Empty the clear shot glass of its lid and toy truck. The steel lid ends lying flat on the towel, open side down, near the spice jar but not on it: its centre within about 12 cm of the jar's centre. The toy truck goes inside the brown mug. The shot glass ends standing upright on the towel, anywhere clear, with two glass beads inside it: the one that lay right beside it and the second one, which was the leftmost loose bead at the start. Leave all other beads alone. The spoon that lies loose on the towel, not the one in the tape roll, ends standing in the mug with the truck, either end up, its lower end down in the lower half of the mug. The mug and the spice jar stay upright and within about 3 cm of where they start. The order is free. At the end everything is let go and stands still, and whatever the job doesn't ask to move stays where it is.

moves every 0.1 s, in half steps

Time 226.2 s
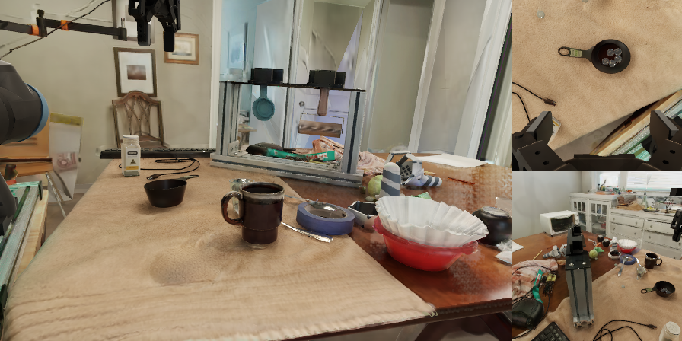C514 R453489418498600502475501403085

R510510500494506498500
R522522501488512494500
R544552503472528489500
R556578502461538483500
R570604504451548475500
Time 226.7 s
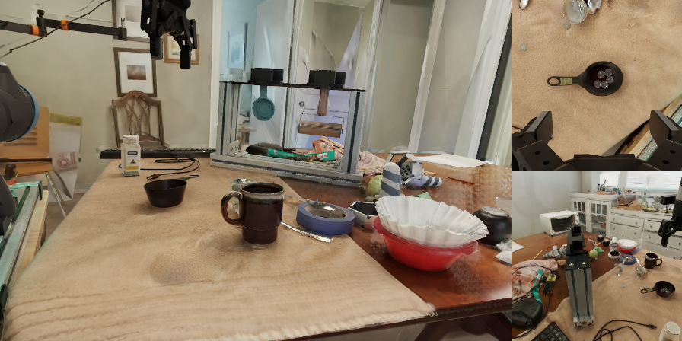C514 R462498418505598483458487410085

R574616502451550469500
R578622504449552464489
R576622502451552460489
R574622502453548455483
R574622500452544451493
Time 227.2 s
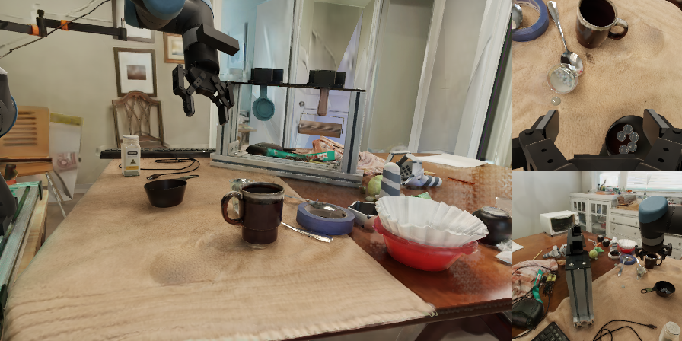C514 R480524419519580444421478442071

R568616498456538451492
R562606498460534451500
R548586497471526459500
R540572499475520465500
R524550497483512477500
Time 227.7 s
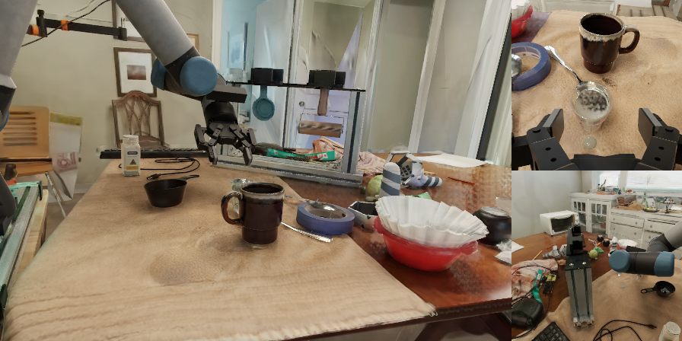C514 R492544418527555421406496466066

R516536498487508482500
R506518498494502492500
R502510500
hold
R496504500
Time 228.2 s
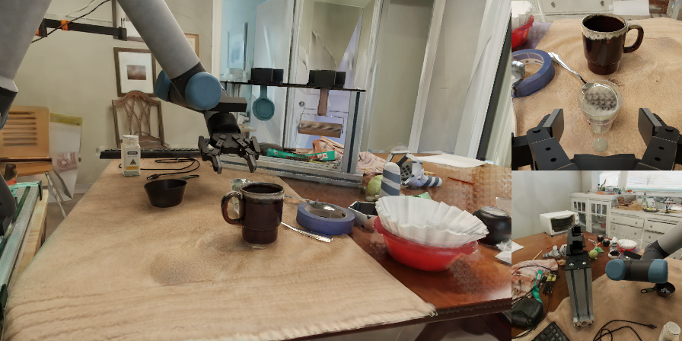C514 R494547418528550418405500468066

R496504500
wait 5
R502512490
R505522482
R509540468
R513548462
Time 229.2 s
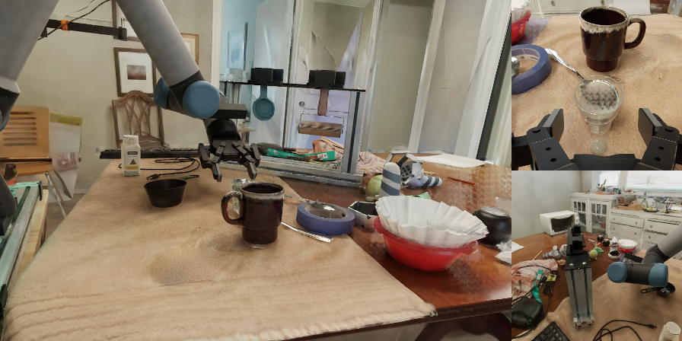C514 R495552415528550418405500467066

R511548462
R511538468
R507526476
R507518480
R504510488
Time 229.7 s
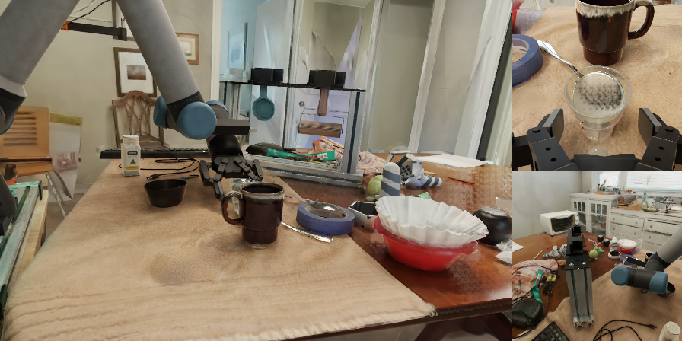C514 R497559409528550418405500467066

R502504494
R502502496500500500460
R502500496500500500460
R502500496500500500460
R500500498500502500475
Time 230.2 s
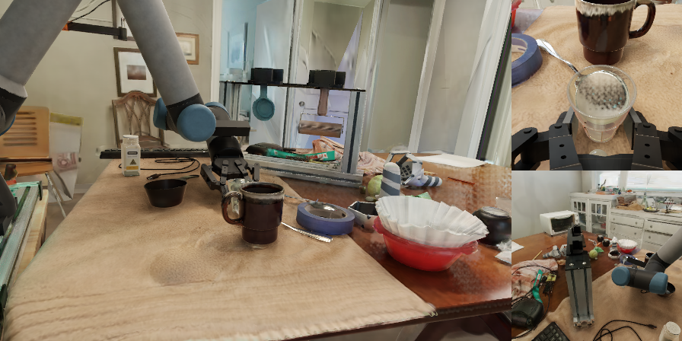C514 R497559408528550418405500467040

R500500498502502500485
R502500500502500500485
R502498500502500500485
hold
hold
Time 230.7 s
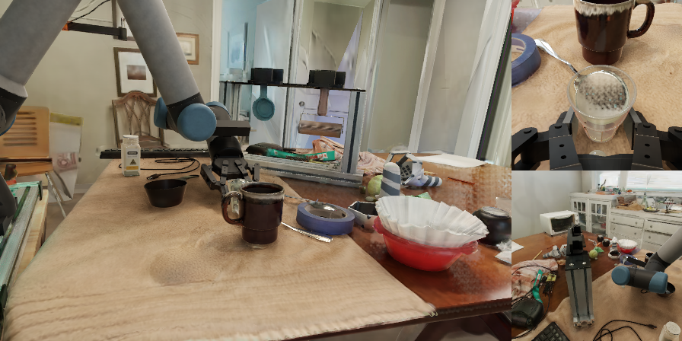C514 R497559408528550418405500468040

hold
hold
R498482506
R496464512
R478460551502498502490
R463468587506498504490
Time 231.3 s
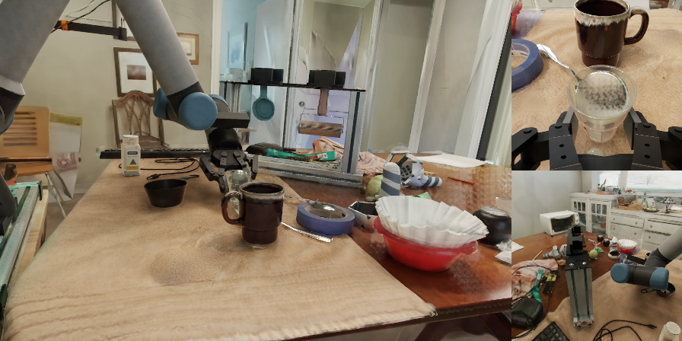C514 R494555413527551418405499468040

R450482618533488521490
R450488622557482534490
R448494626575472546490
R446494626577470544490
R446496624577466540490
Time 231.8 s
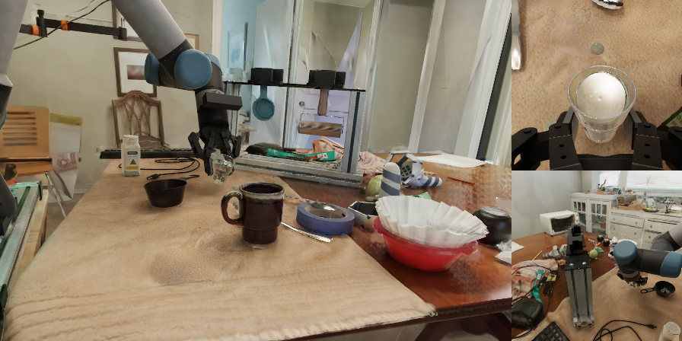C514 R482553440518588456414492450040

R446496622579466536490
R446498622579464532490
R444498622581464528490
R446500620575466522490
R446500618569470518490
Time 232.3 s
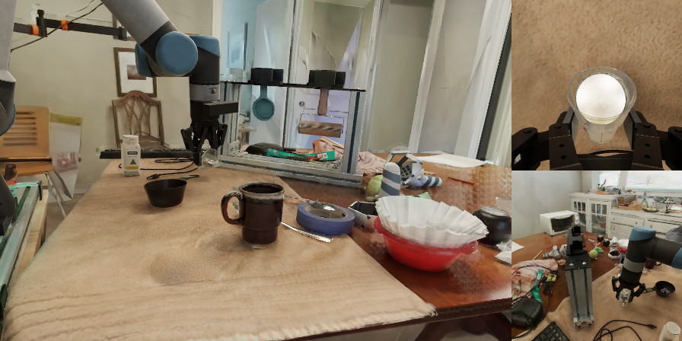C514 R470553468500598517431512429040

R451508608542482511490
R453516597520492507490
R474520555521500519490
R493516518537500535490
R508508492543500539490
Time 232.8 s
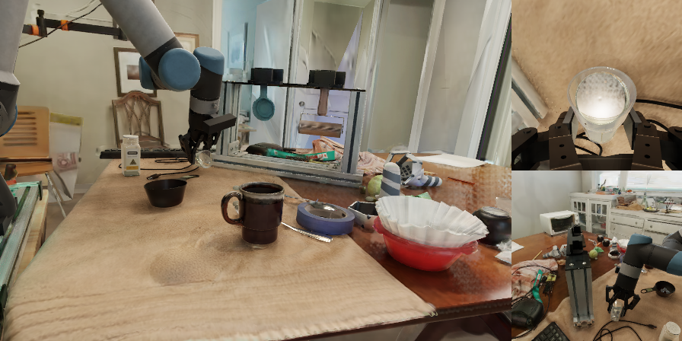C514 R464555482483588543432521430040

R506504492537500535490
R504500494529500527490
R506498494525500525490
R504498498514500514490
R504500498506500506490
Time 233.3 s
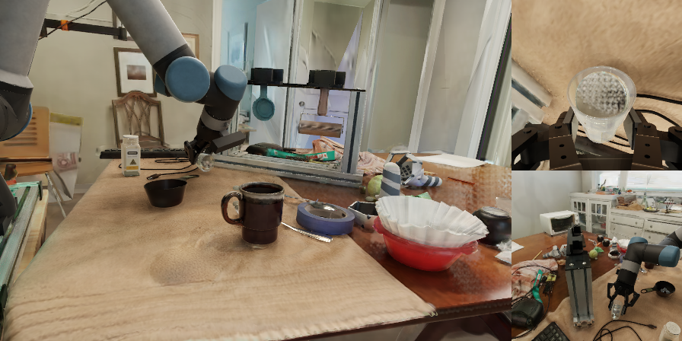C514 R465555481468574560428522435040

R498498504475500479490
R492496506451500458490
R490492510440500446490
R490492508446500452490
R492492508461500465490
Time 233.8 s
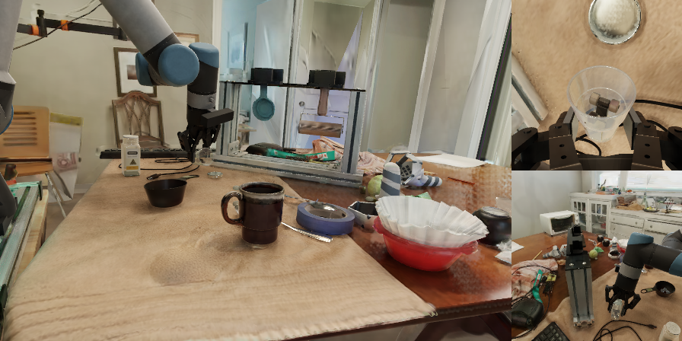C514 R463554482494595531434519427040

R494492508471500473490
R498494504488500486490
R500496504494500494490
R502496502
R500496502
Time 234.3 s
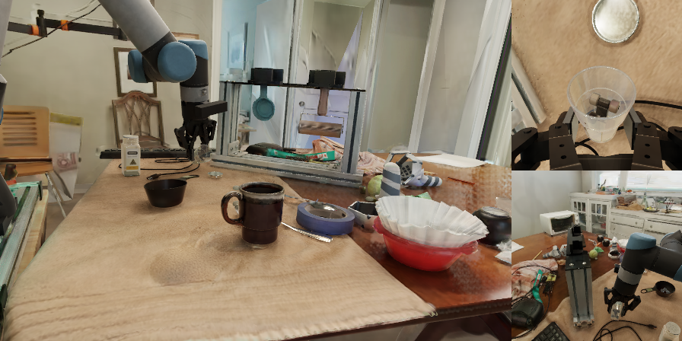C514 R463553483502598521435517426040

R500498502
hold
hold
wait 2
R506486486502500502490
R511472470502502504490
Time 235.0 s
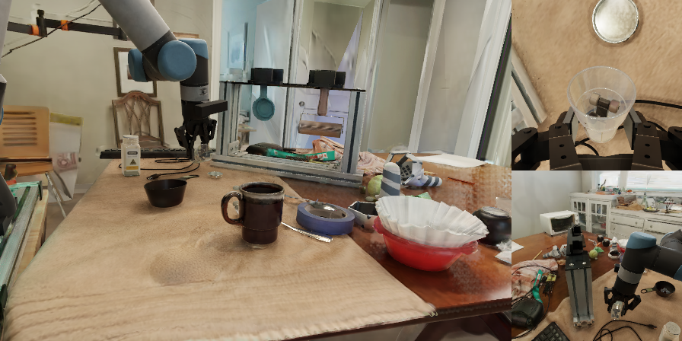C514 R463552482501598522435517426040

R526458431504504508490
R533454405502506510490
R544456381504506512490
R544460377504506512490
R546470371504506512490
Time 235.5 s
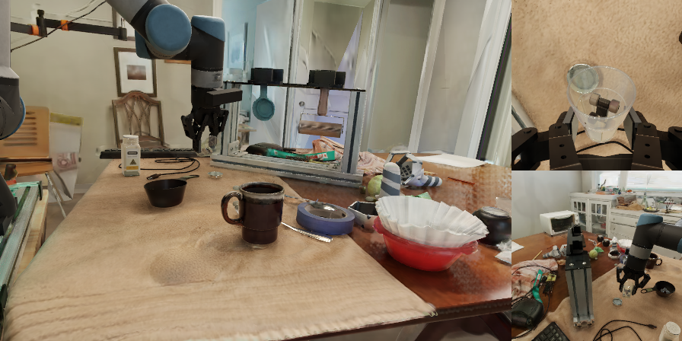C514 R472543459495597525431514429040

R544472371504506512490
R546476371502506512490
R548476370504506512490
R548478370502506512490
R548478370504506512490
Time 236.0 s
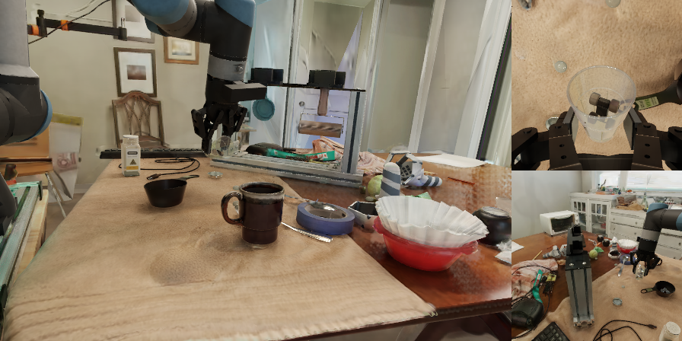C514 R482538430486595527427509433040

R550480370502506512490
R550484368502506512490
R550488368502506512490
R548490368502506512490
R546496377502504508490
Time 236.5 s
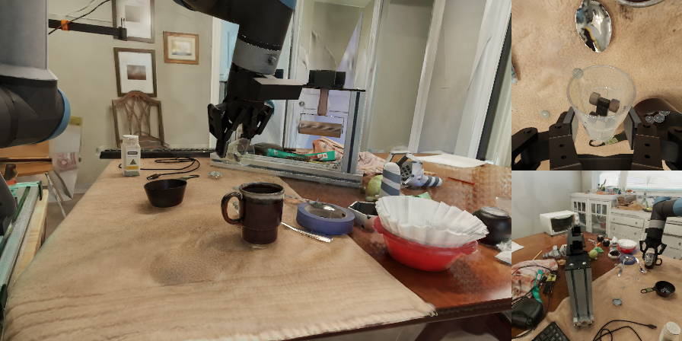C514 R493534402479593530423503436040

R542502385
R532506421521500517490
R525504451539500533490
R519506473553500542490
R519510473553500538490
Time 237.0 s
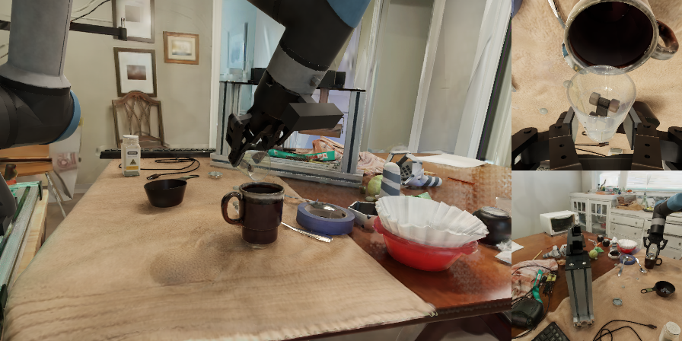C514 R499534387462578550423502437040

R519518471551502536490
R521522471547502535490
R517518477541502533490
R512510484539500529490
R506502492537500527490
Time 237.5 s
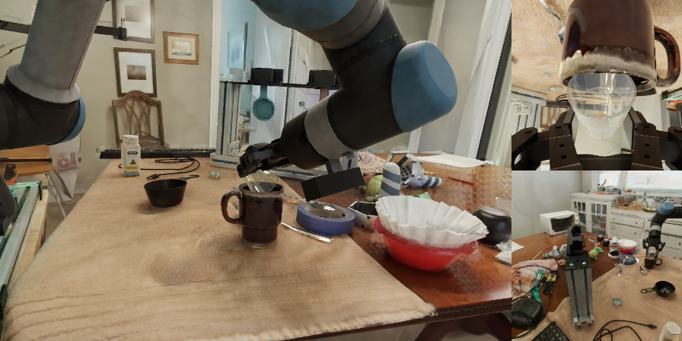C514 R502537383446545571422504438040

R504500494535500525490
R502500496533500523490
R502500496531502523490
R502500496529502521490
R504500496527502519490
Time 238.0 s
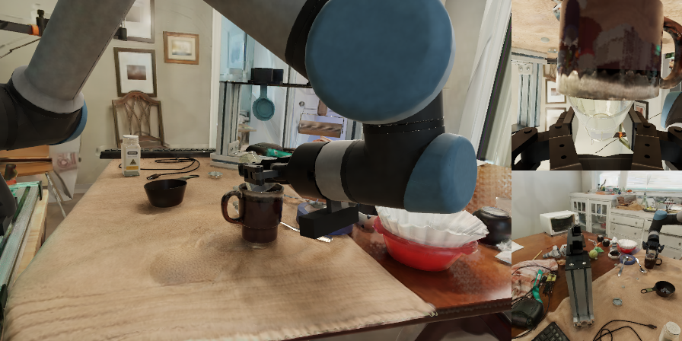C514 R503536382441517579421505439040

R504502496516500512490
R502502496508500506490
R500504498
hold
R500504498
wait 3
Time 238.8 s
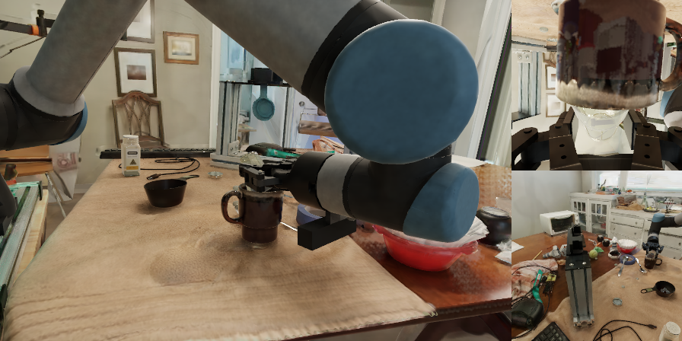C514 R503536382440510579421505439040

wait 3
R500502502484500488490
R500504502469500479490
R498506504451502463490
R496506506443500458490
R487486516436500452490
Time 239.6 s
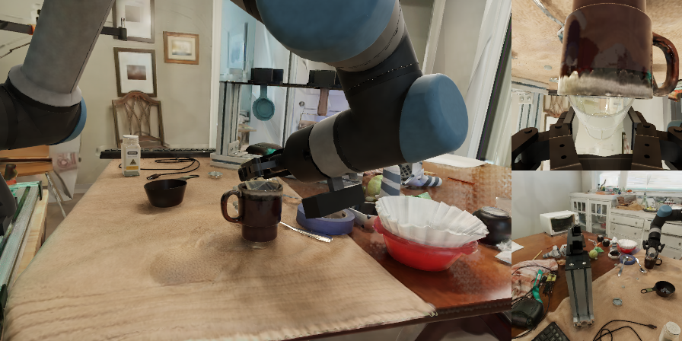C514 R503538382447545571421504439040

R481464527437498454490
R473454541437508480490
R474460551436518508490
R472482563435536540490
R470498569432542554490
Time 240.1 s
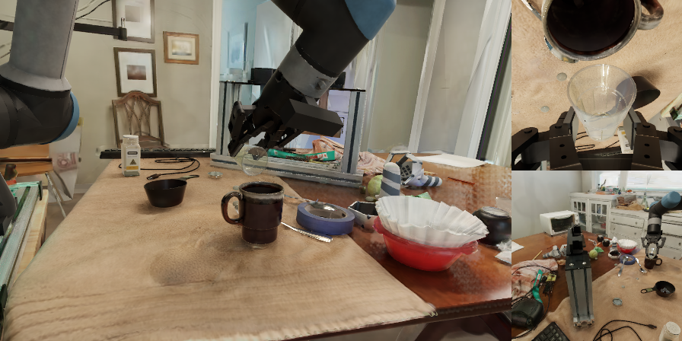C514 R497532392452575546416475453039

R468514573428550558490
R470516571426548554490
R472520569421548548490
R474522569419546545490
R474526569415546541490
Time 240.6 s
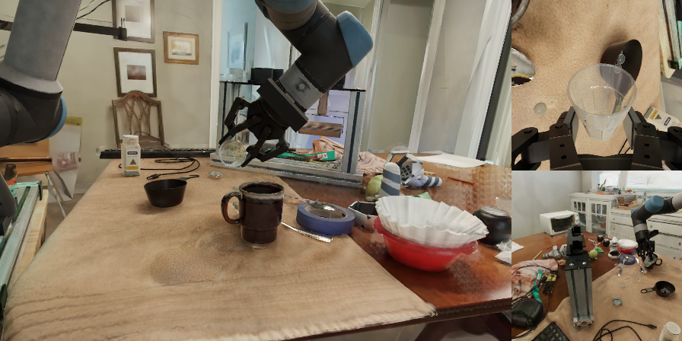C514 R491536408435572523429431515039

R474528567413546537490
R474530565411544531490
R474532565409542527490
R476536563407538521490
R476540561404538517490
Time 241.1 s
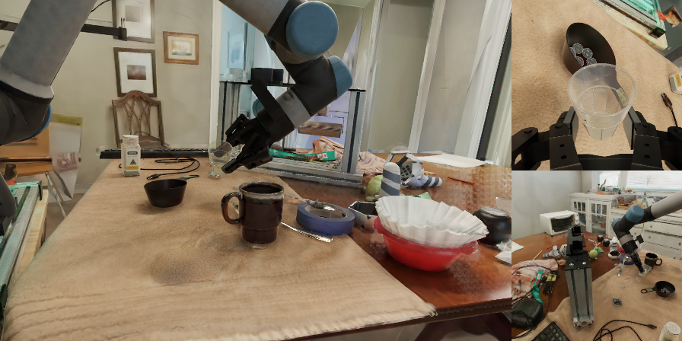C514 R485544422423563498460453579039

R480546551406534511490
R483550543408530507490
R491550524436520502490
R494550514462510501490
R498540504488504500490
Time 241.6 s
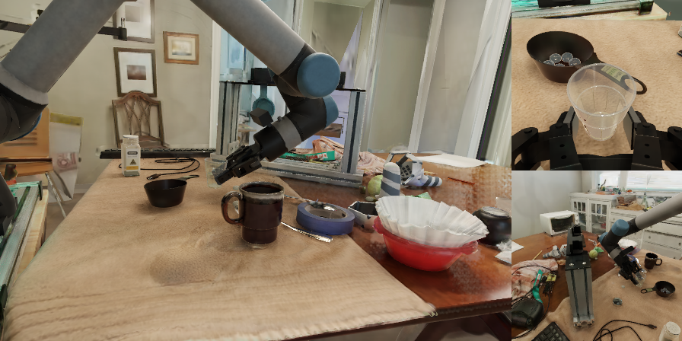C514 R483555429418554482477499597039

R498532504
R500514502
R500506502
hold
hold
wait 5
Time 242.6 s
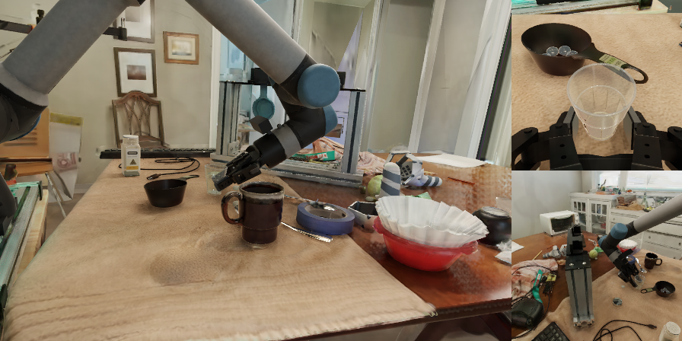C514 R483558429418554481478500597039

R500498500500498500524
R500498500500498500524
R502498500500500500524
R502496500500500500516
R516480504
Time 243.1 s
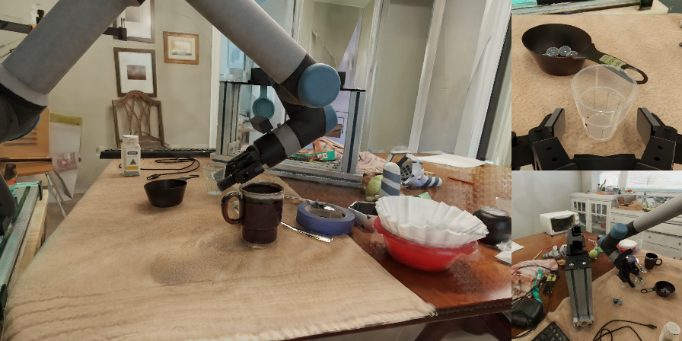C514 R483557429418554481477500597064

R526464505
R543426521
R547398533
R537420581502524506500
R520460619504546514500
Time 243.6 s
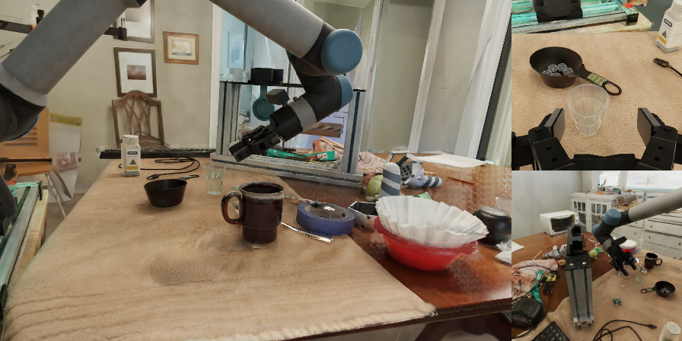C514 R491542438416552487484499599064

R496520638505568524494
R486546626503572528494
R475564593501564528494
R474560571501554526500
R477546537503534520500
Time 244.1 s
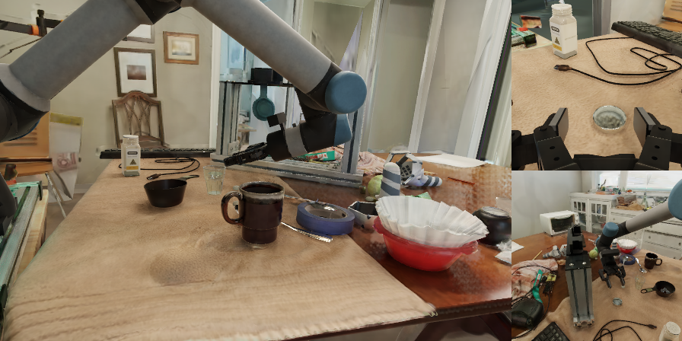C514 R487552462411535530532499595058

R483534523502524514500
R490516506500510506500
R496508502
hold
hold
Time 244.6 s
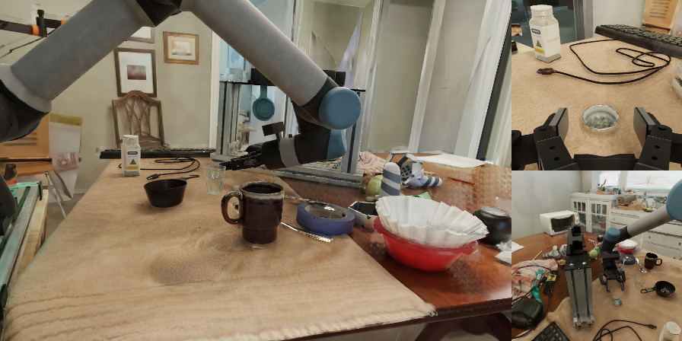C514 R486555464412531537539500592058

hold
R486510504
R472520511
R459530517
R455530519
R463522517
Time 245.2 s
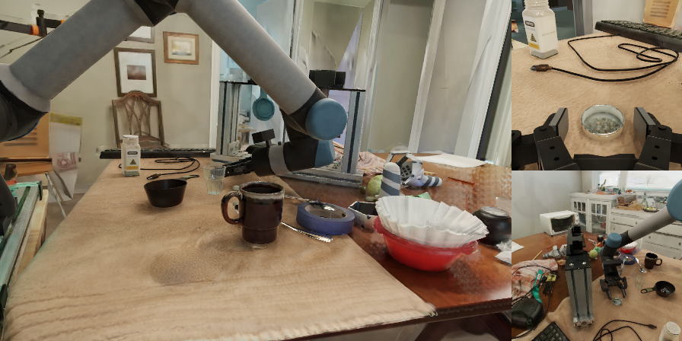C514 R479560466412531537539500592058

R472512513
R488502508
R494498504
R498496504502500500467
R498496502502500500467
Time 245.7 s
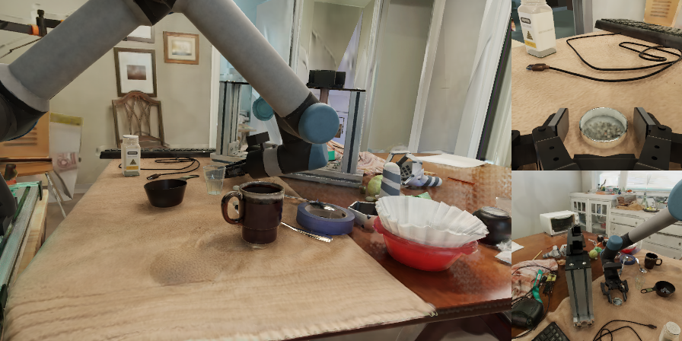C514 R476562467412530537539500592051

R498498502502500500467
R500500504500500498482
R500500504500500498486
R500500502500500498486
R500498502502500500486
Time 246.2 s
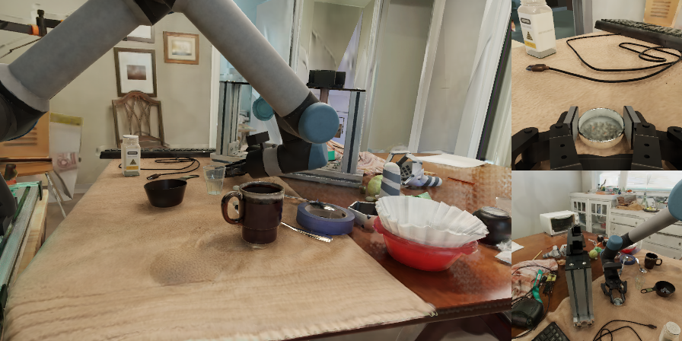C514 R476561467412531537539500592039

hold
R498484500504498498490
R498468498506496496490
R492458494537476481490
R486458490567458468490
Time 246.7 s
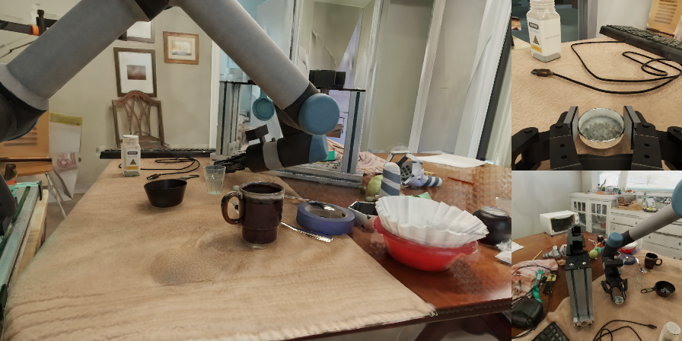C514 R475557467411531534531486594039

R476464485595442459490
R471466481597438461490
R465472477599436465490
R463474477599436469490
R459480475599434475490
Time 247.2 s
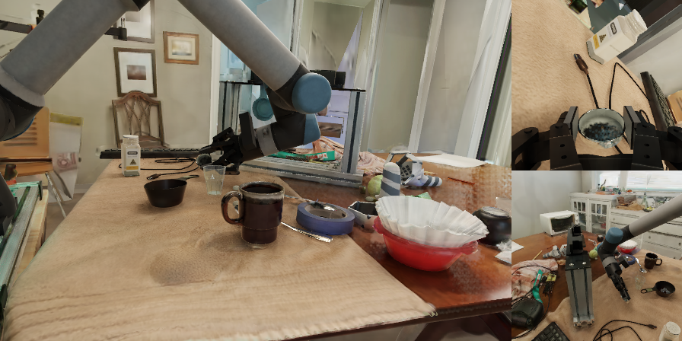C514 R469551462409537517479421558039

R459482475599432479490
R459486473600430483490
R459486473600430487490
R459488473600430493490
R459490473598430497490
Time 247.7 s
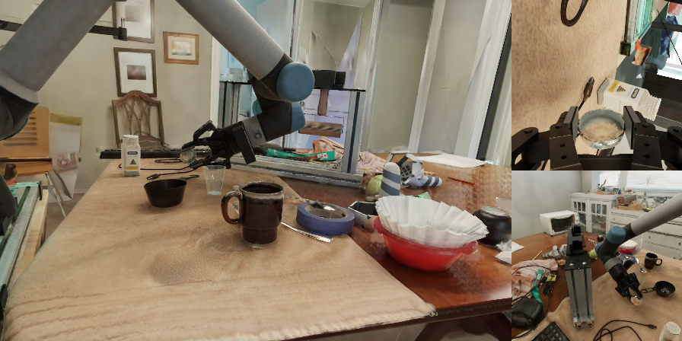C514 R460549456409541498461413470039

R459492475598428503490
R459492475598428505490
R459494473596426509490
R459496473596426513490
R453498469591426517490
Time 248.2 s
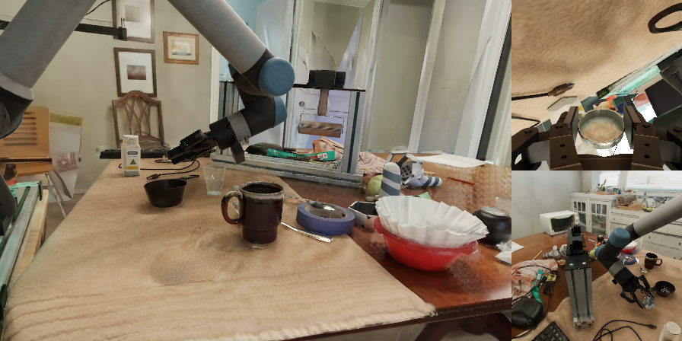C514 R451549450413544479503462408039

R449500468589428521490
R431514456554456514490
R414528449524480507490
R433544458
R463552477
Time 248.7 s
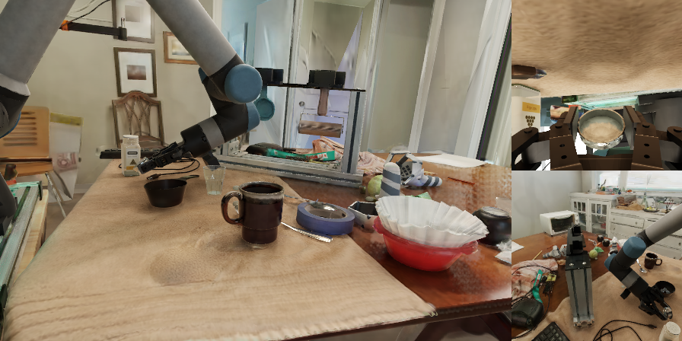C514 R436555441416545471529493405039

R494546494
R496534496
R500514498
R498506498
hold
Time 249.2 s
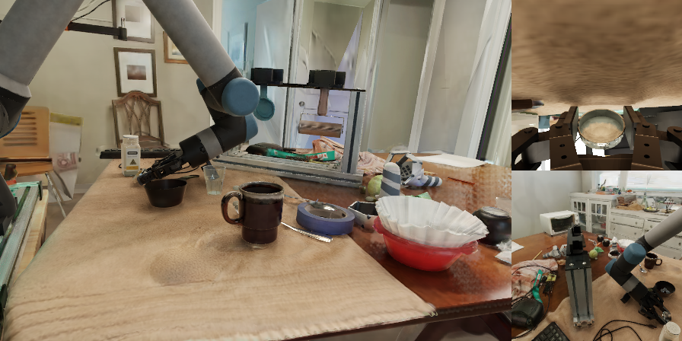C514 R436560441416545471529493405039

hold
R500500498500500500516
R500498500500500500516
R500498500500500500516
R502496500500500500509
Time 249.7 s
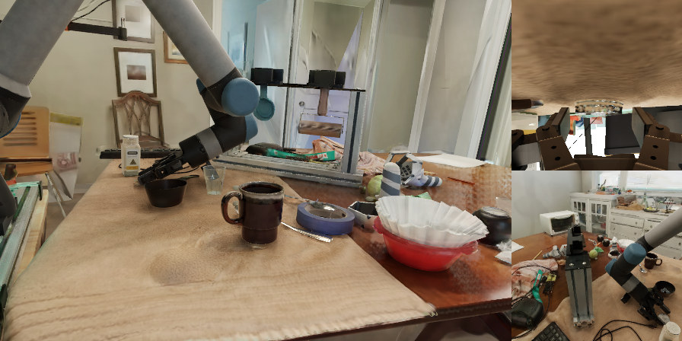C514 R435560441416545471529493405055

R514482506
R526466509
R548434507499506478500
R564414500497510456500
R593410477496518430500
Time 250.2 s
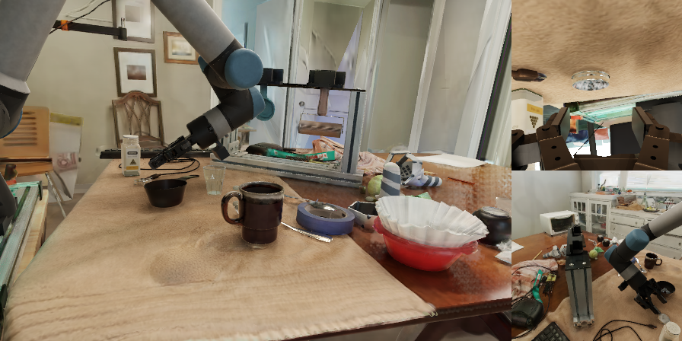C514 R444549441423558473524487404055

R611424459496524422500
R628448438501530416488
R630464432503532418488
R634484426510536420480
R632494424512538422491
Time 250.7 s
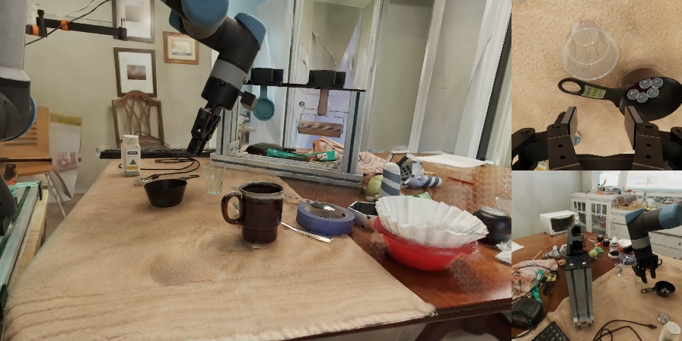C514 R472541427468594489490485402039

R624508428518538427488
R614516432520536435495
R586528447521530457500
R567534458521526477500
R537532477516516500500
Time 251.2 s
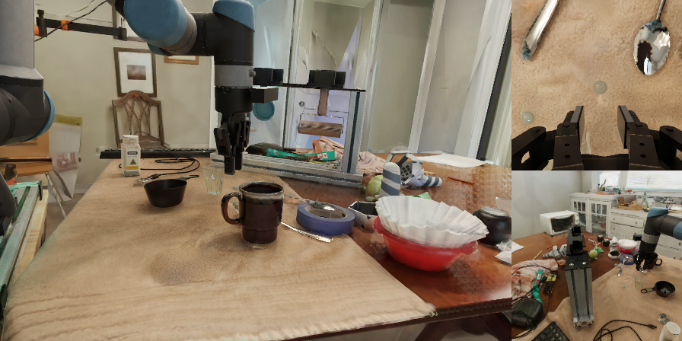C514 R493546415503600507464507407031

R524528485510512510500
R508514496502504510500
R504506498
hold
hold
R502514502
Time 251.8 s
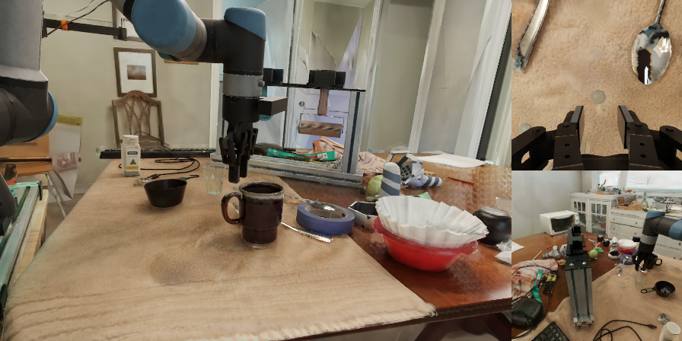C514 R495549414499600509461508408031

R500530504
R500552506
R498562508
R496558508
R496546508
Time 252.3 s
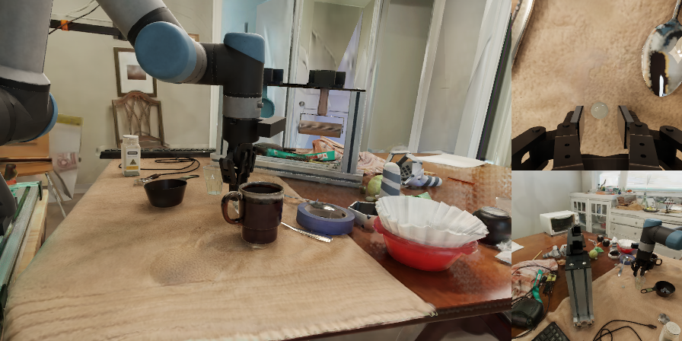C514 R496559415499600509460508409031

R496528506
R498522504
R496512502
R496508502
R496504502500500500475
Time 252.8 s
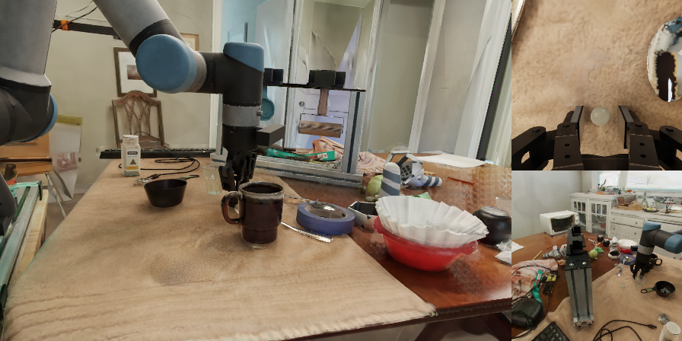C514 R495563415499600509460508409030

R498504502500500500475
R498504502500500500476
R498502502500500500490
R498500502500500500490
R498500500500500500490
R500500500
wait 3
R502484500
R500470500
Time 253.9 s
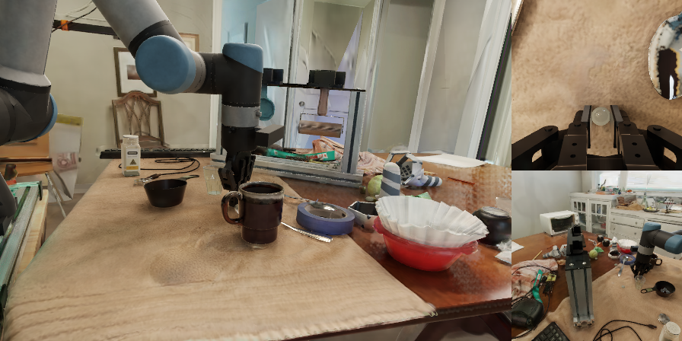C514 R495562415499600509460508409016

R496432504496500500490
R494408508494500498490
R479386525490500498490
R465386539490500498490
R446414558490500498490
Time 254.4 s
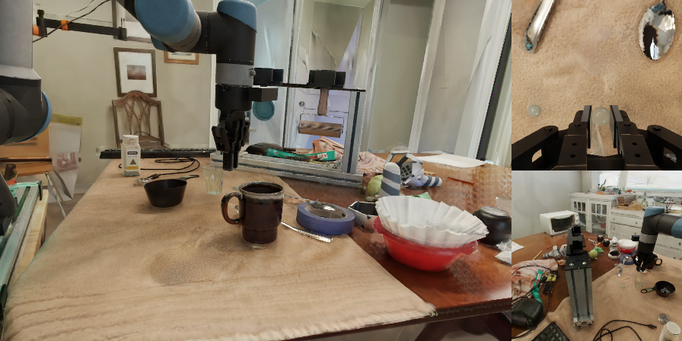C514 R490542420499600503460503408016

R438444564492500496490
R448498554494500498490
R463526537
R484540514
R492532506
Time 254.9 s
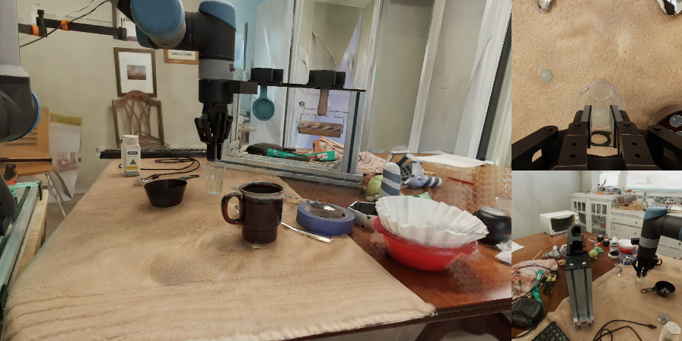C514 R481543429500600500460500408016

R500516500
R500508500
hold
hold
R500500498500500500514
